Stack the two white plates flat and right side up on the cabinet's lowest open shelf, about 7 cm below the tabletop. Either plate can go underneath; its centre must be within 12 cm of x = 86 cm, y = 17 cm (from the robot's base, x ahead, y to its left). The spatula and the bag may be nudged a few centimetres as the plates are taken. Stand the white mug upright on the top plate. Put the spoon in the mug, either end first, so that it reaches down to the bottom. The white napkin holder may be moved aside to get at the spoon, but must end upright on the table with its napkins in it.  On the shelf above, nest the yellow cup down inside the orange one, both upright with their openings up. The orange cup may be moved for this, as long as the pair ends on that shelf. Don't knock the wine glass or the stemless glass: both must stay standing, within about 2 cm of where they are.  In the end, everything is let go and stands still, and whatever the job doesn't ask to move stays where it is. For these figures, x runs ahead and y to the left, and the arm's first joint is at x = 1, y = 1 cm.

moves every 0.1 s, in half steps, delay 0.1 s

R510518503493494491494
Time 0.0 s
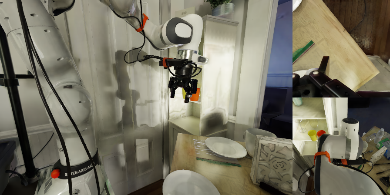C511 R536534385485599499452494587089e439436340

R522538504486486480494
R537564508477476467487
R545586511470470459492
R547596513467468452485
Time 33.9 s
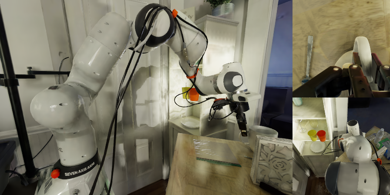C511 R618577384520597486560499580019e501466359

hold
hold
hold
R500498500498502500524
R500498500498502500524
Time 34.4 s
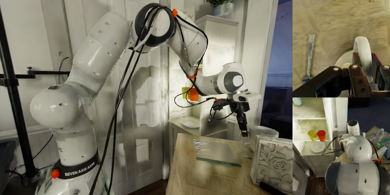C511 R618577384520597485560499580019e501466359

R500498500500502500524
R498500502500502500515
R493482505500502502506
R489464507
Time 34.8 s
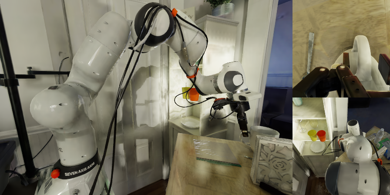C511 R619576384521597485560499580042e501466359

R475434507496504498500
R461414506492504495500
R441440485480508482494
R428474462469510468494
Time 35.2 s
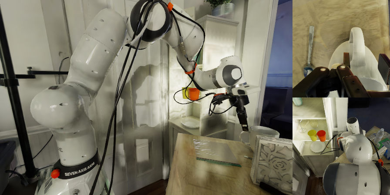C511 R618568385524596484560498580041e497462360

R417510447462512460489
R414534444463510456494
R430550442468510458492
R448558442474508463500
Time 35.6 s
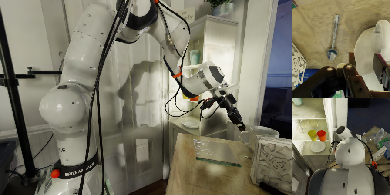C511 R609567377541583463564503577029e488455363

R481554454485506474500
R506550466494504485500
R522532484499502492500
R527520495
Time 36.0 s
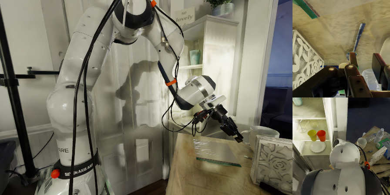C511 R602576369549574454567502574027e486454367

R526508503
R525504509
R525502509
R525502509
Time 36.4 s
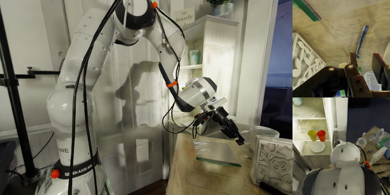C511 R603577369549574454567501574027e486455367

R523502507
R517504506
R510504503
R504504500
